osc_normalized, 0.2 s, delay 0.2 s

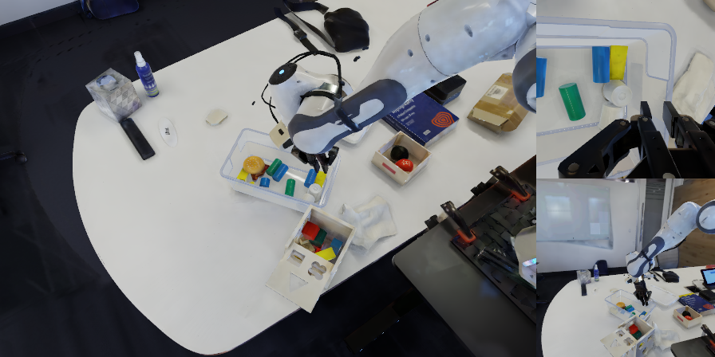R 504 268 151, -25 -24 -94, -76 -55 35, 21. Camera 122 690 968, 45 -28 -85, -55 -84 -1

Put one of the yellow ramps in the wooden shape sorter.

[0.027, -0.042, -0.130, 0.000, 0.000, 0.000, 0.54]
